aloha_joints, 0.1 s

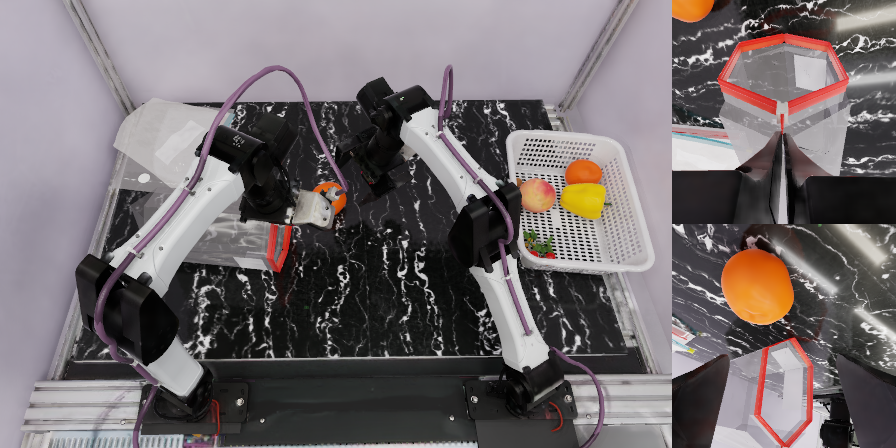R joints 29 142 145 -81 -11 83, 417 1 127, 9 26 -96, -79 -57 -23, 87. L joints -29 93 93 -77 6 73, 291 167 200, 14 -19 -97, -96 21 -18, 2. Camera -166 45 941, 51 -1 -86, -1 -100 0
[-0.509, 1.623, 1.619, -1.353, 0.098, 1.282, 0.02, 0.504, 2.481, 2.537, -1.421, -0.195, 1.446, 0.99]

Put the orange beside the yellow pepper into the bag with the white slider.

[-0.509, 1.623, 1.619, -1.353, 0.098, 1.282, 0.00, 0.503, 2.494, 2.507, -1.444, -0.189, 1.471, 0.99]
